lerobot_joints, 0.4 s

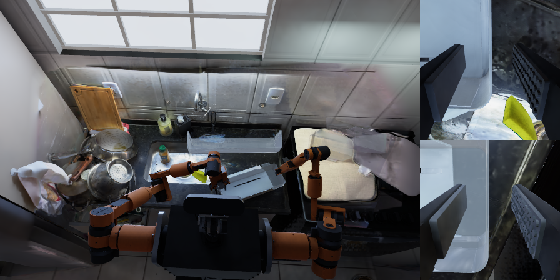R joints 135 -66 -94 -97 37 126 -8, 457 -358 200, 20 12 -97, 38 -92 -4, 39. L joints -129 -106 162 -95 -42 111 67, 338 -29 206, -7 -12 -99, -37 92 -8, 41. Camera -169 -3 1473, 54 3 -84, 5 -100 0
{"right_j1.pos": 134.8, "right_j2.pos": -66.3, "right_j3.pos": -94.4, "right_j4.pos": -96.8, "right_j5.pos": 37.3, "right_j6.pos": 126.0, "right_j7.pos": -7.7, "right_grip.pos": 54, "left_j1.pos": -129.0, "left_j2.pos": -106.3, "left_j3.pos": 162.1, "left_j4.pos": -95.1, "left_j5.pos": -41.5, "left_j6.pos": 111.1, "left_j7.pos": 67.3, "left_grip.pos": 56}

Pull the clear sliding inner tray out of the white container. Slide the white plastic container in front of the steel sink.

{"right_j1.pos": 132.2, "right_j2.pos": -66.6, "right_j3.pos": -95.8, "right_j4.pos": -94.3, "right_j5.pos": 36.0, "right_j6.pos": 121.1, "right_j7.pos": -8.7, "right_grip.pos": 55, "left_j1.pos": -123.5, "left_j2.pos": -106.4, "left_j3.pos": 161.9, "left_j4.pos": -93.8, "left_j5.pos": -35.3, "left_j6.pos": 110.4, "left_j7.pos": 70.8, "left_grip.pos": 58}
